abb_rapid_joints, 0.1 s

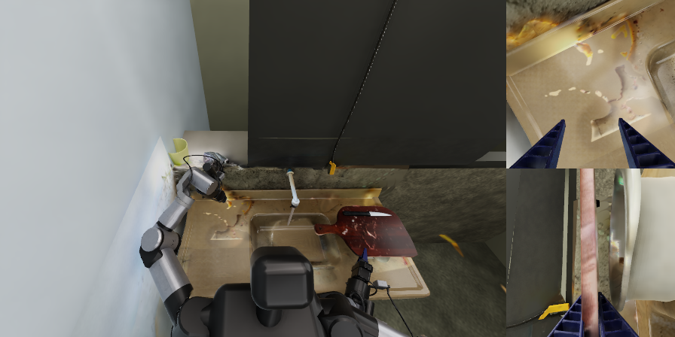R joints 46 -72 14 -134 -107 -77 -48, 271 -510 258, 81 -58 4, 4 -1 -100, 15. L joints -87 59 -43 -76 81 95 76, 524 200 333, 34 -15 -93, -41 -91 0, 59. Camera -76 64 1216, 68 -4 -73, -3 -100 3
T_ROB_R: MoveAbsJ [45.9,-71.9,14.1,-133.6,-107.3,-77.3,-47.7], vmax, fine, tool0;
T_ROB_R: g_MoveTo 14.7;
T_ROB_L: MoveAbsJ [-87.4,59.0,-42.9,-76.1,81.2,94.5,76.2], vmax, fine, tool0;
T_ROB_L: g_MoveTo 59.1;

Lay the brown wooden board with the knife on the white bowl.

T_ROB_R: MoveAbsJ [45.3,-71.5,14.9,-133.2,-107.3,-76.9,-47.9], vmax, fine, tool0;
T_ROB_R: g_MoveTo 0.0;
T_ROB_L: g_MoveTo 60.1;
